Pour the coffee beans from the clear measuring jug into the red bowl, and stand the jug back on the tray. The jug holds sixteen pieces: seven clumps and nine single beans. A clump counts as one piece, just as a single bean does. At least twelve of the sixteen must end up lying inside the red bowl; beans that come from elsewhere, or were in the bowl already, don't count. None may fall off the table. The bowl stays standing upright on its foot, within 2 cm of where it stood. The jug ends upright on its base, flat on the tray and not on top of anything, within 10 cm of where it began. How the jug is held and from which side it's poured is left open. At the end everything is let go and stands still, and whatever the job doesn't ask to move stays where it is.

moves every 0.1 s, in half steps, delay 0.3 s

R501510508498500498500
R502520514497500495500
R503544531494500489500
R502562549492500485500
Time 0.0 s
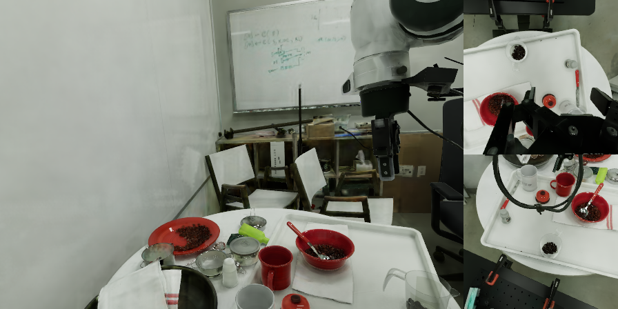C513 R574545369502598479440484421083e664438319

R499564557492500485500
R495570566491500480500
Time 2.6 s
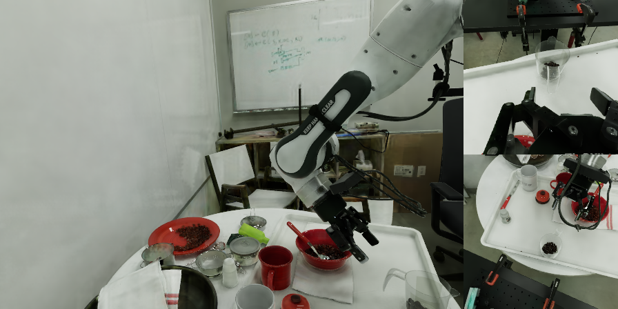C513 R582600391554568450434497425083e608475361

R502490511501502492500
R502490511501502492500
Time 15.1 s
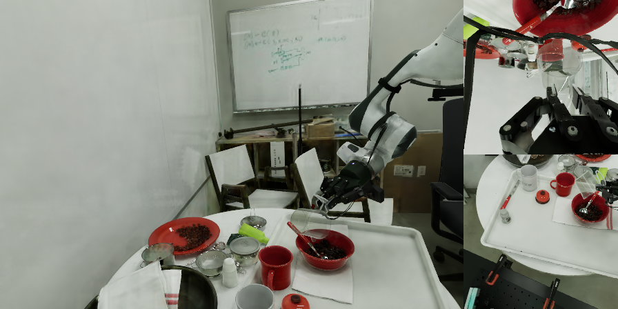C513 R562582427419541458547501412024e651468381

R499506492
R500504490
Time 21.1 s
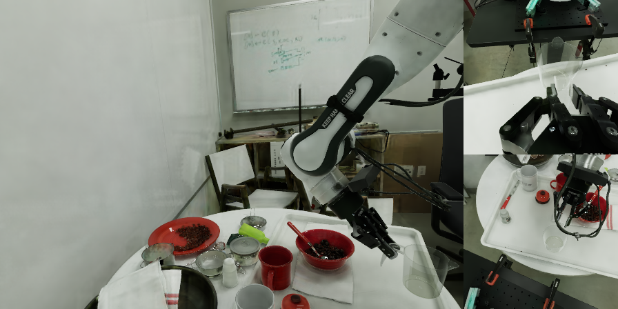C513 R591596386558568454436502423024e612467356

R481548493495506503490
R481546495495506505490
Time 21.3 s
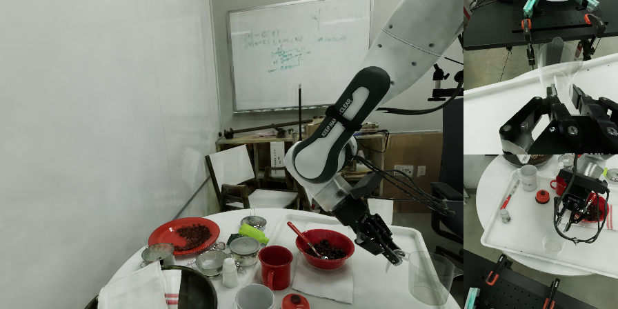C513 R593599385558565451434503425024e611469358

R481544495495506505490
R480546497497504506490
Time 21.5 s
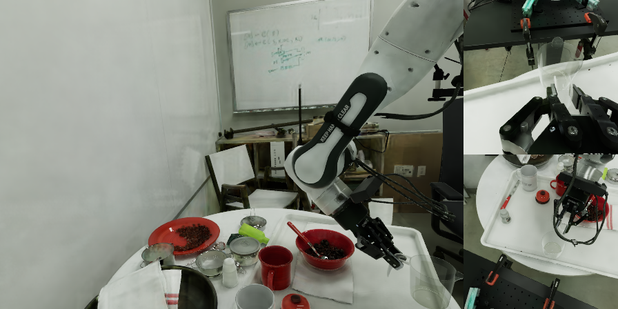C513 R594601385558564451434503425024e610471359

R480546497497504506490
R478548496497504508490
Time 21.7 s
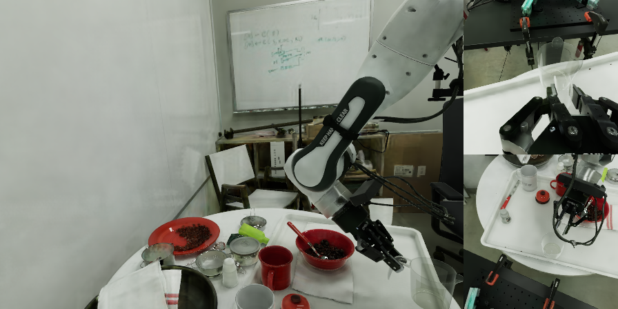C513 R594603385559564450433503425024e609472359

R478544496497504508490
R481540495497504508490
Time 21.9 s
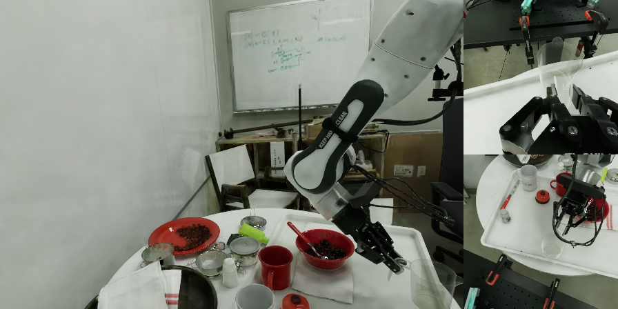C513 R594604385559564450433503425024e608473360

R483536493497504508490
R483534493497504506490
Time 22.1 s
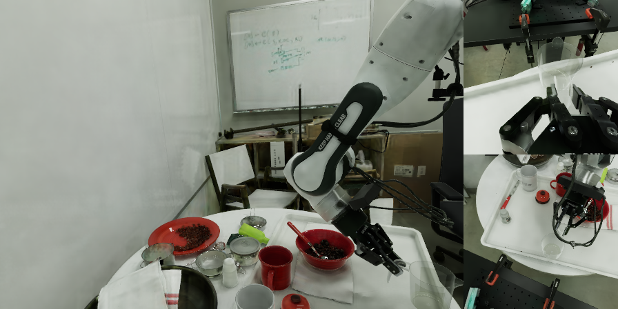C513 R594605385559564450433503426024e608474360

R483534493495504505490
R485532492495504505490
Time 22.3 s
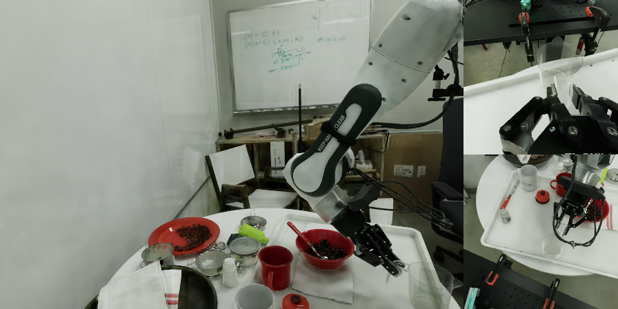C513 R593606385559564450433503426024e608474360

R487528494495504505490
R490518496497502506490
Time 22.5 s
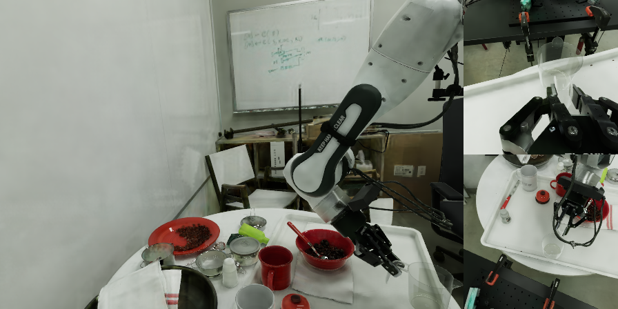C513 R593606385558564450433503426024e608475360

R494508499
hold
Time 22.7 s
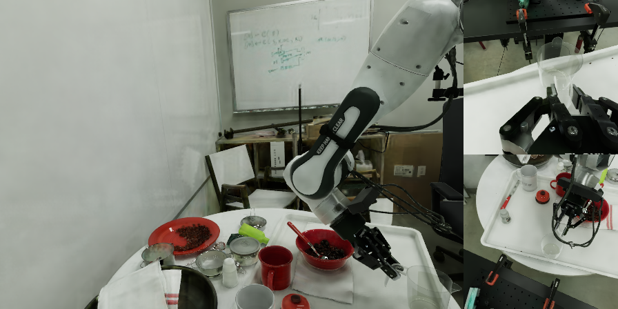C513 R592608385557564449433502426024e607476361

hold
hold
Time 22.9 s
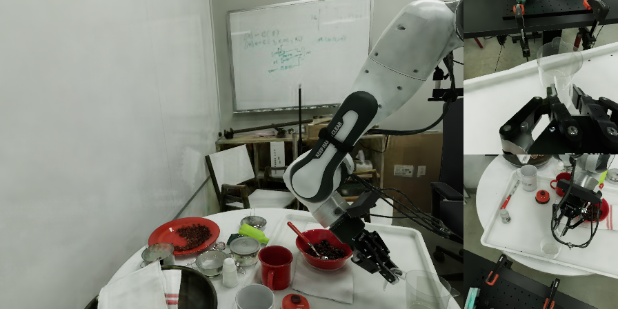C513 R592610385556564448432501427024e607477362

hold
R496498497500500502523
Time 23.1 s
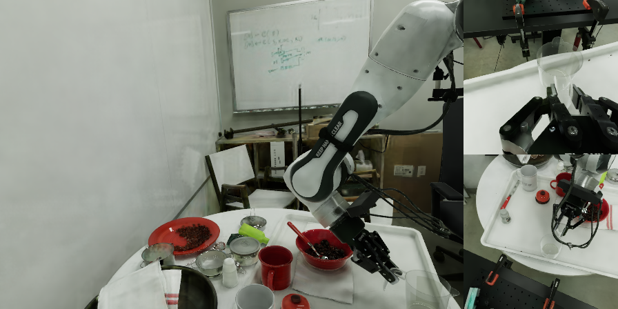C513 R592610385556564448432501427024e607477362

R496498497500500502523
R496498497500500502523
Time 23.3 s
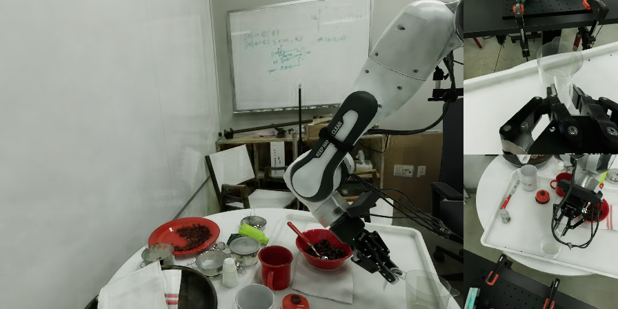C513 R592610385556564448432501427024e607477362

R500498500500498500516
R502498500500498500508
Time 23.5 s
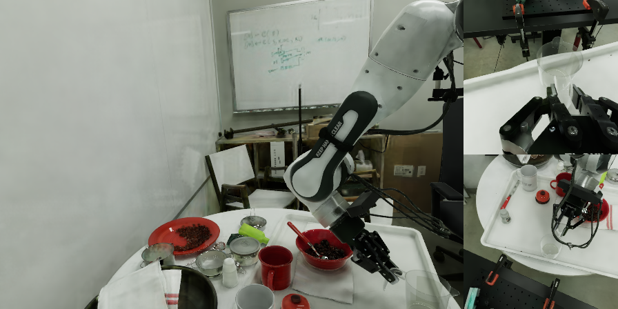C513 R592610385556565448431501427027e607477362

R504498501
R504498501
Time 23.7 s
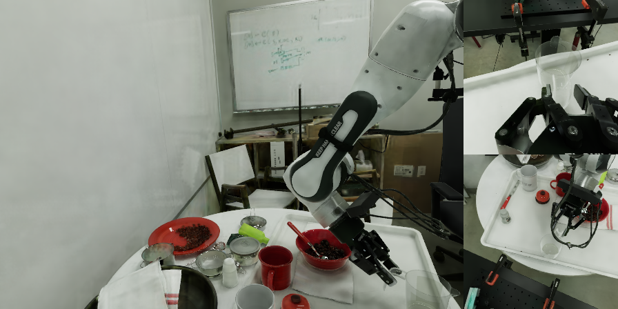C513 R591610384556565448431500427042e607477362

R504498501
R504498501
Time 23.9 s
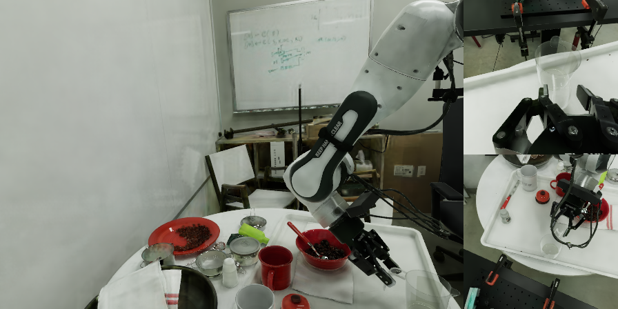C513 R591610384555565448432500427047e607477362

R504498501
R504498501
R504498501
R497488508500500500536
R490480515500500500536
R473450530500500500534
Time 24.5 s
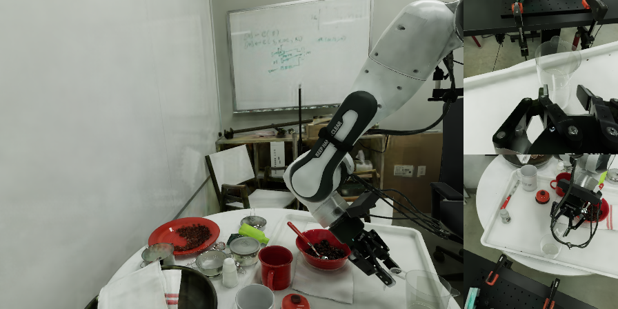C513 R591610384555565448432500427047e607477362

R456422544500500498525
R454392549498500498517
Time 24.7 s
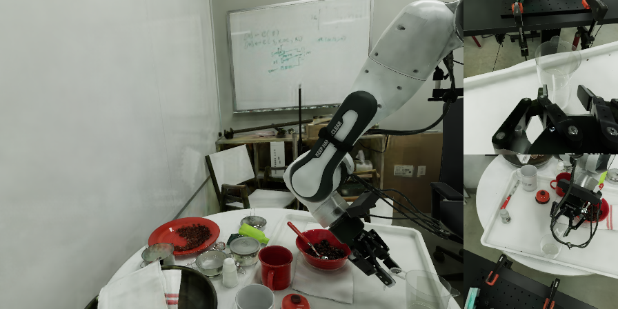C513 R591610384555565448432500427053e607477362

R454374549498500498509
R468390537
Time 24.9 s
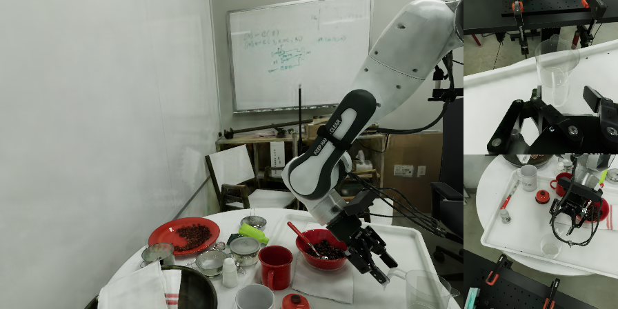C513 R589609386555566448432499427069e607477362

R482412525
R496446514
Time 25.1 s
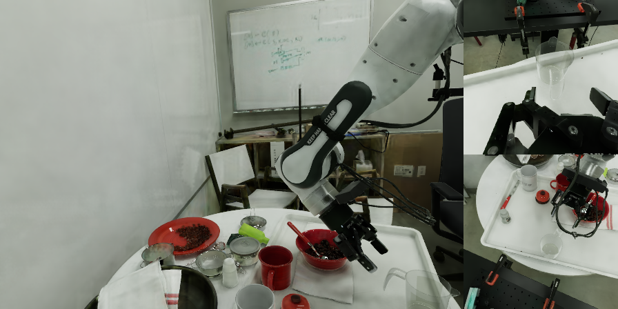C513 R585602389555566448432499427082e608476362

R503470507499500494500
R508484501499500494500
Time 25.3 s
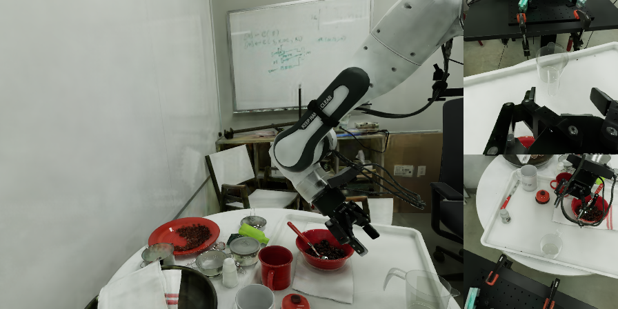C513 R582594392554566448432499427082e609474362

R508488501499500494500
R508488501499500494500
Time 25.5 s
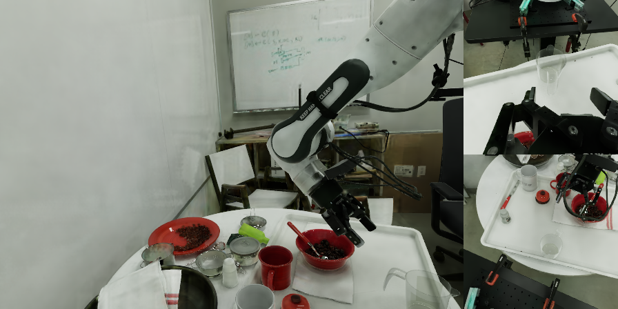C513 R581591393554566448432498427082e609473361

R508488501499500494500
R504490501
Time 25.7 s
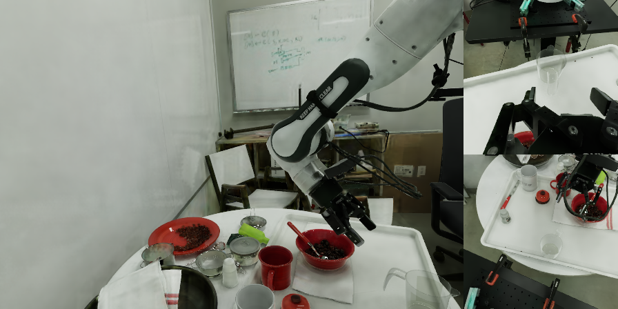C513 R581590394554566448432499427082e609473361

R500492502
R498496502
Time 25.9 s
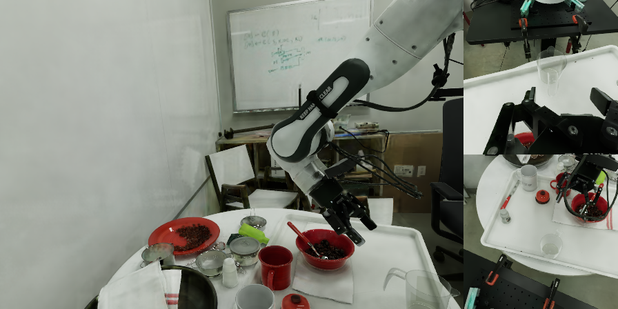C513 R581590393555566448432499427082e609473361

hold
hold
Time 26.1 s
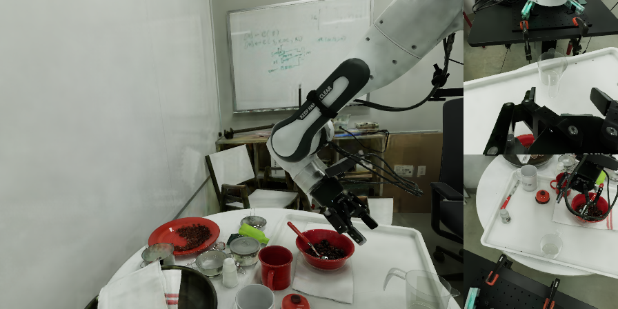C513 R582589393556565448432499427082e609473361

hold
hold
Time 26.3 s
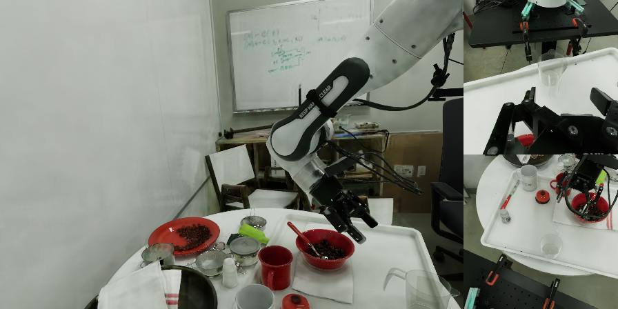C513 R582589394556565448432500427082e609473361

hold
hold
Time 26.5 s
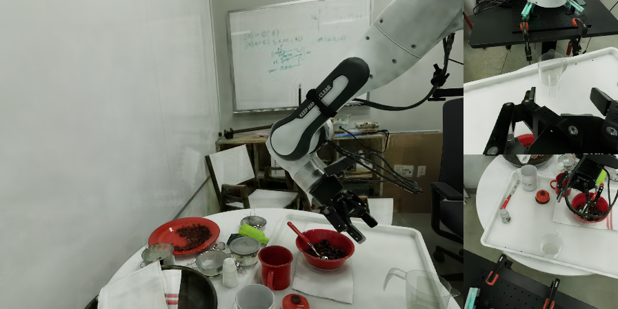C513 R582588394556565448432500427082e609473361

hold
hold
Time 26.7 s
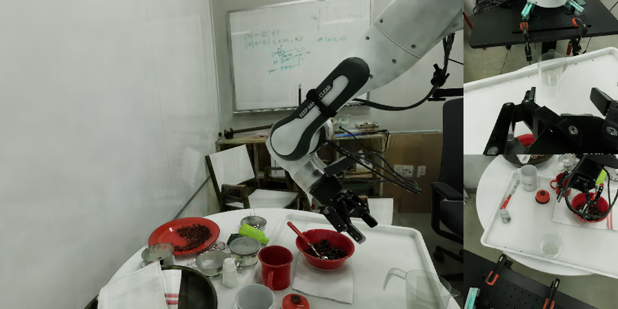C513 R582588394556565448432500427082e609473361

hold
hold
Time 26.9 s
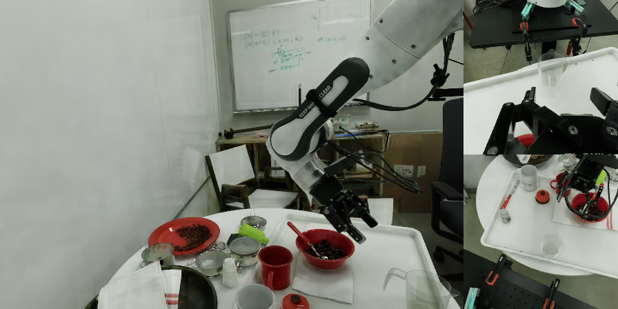C513 R582589394556565448432500427082e609473361

hold
hold
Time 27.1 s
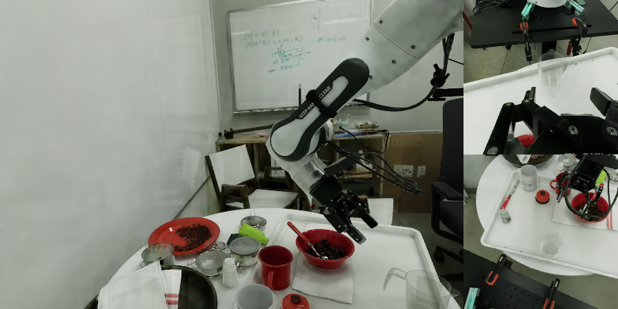C513 R582589394556565448432500427082e609474361

hold
hold
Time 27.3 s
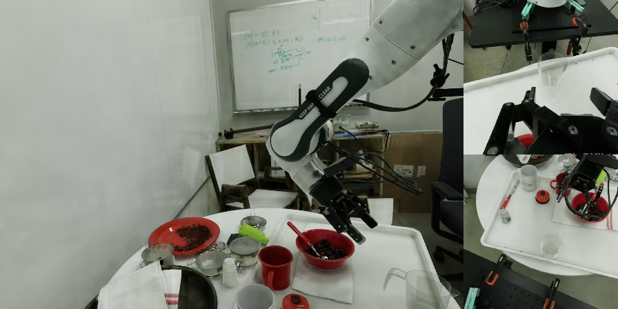C513 R582589394556565448432500427082e609474361

hold
hold
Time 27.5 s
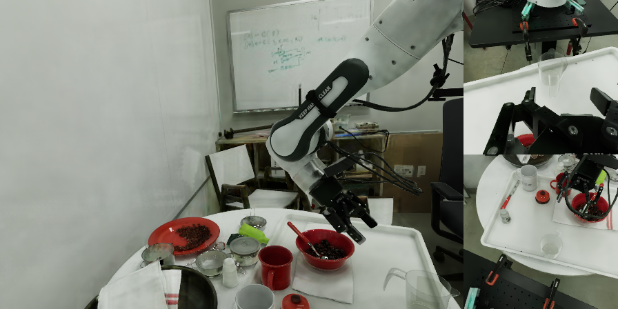C513 R581589394556565448432500427082e609474361

done
